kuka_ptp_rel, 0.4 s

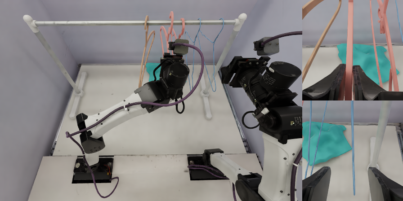R joints 5 58 100 -52 4 2, 256 -288 474, 98 1 -18, 1 -100 0, 44. L joints -67 110 123 -16 -65 0, 335 -69 436, 100 -2 -2, -2 -100 -5, 6. Camera -105 14 851, 52 -2 -86, -2 -100 2

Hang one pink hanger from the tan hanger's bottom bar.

L: PTP_REL {A1 -1.23, A2 -0.61, A3 -0.21, A4 -1.27, A5 -0.65, A6 -0.52}
L: GRIP(0.0)
